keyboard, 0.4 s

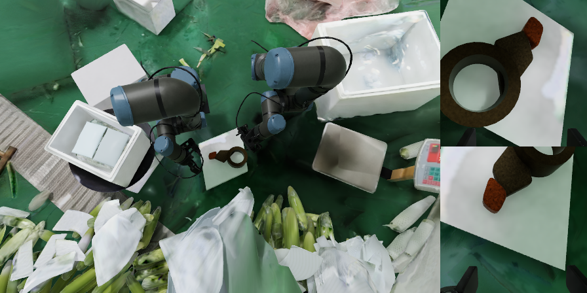R -148 1310 294, 37 93 -5, 53 -26 -81, 87. L 88 1317 415, -45 89 2, -57 -30 77, 87. Camera 1453, -2 96 28, 100 2 0

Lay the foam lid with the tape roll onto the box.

R> d3 f54 w6 k1 q4 l1 L> d12 f46 w4 e1
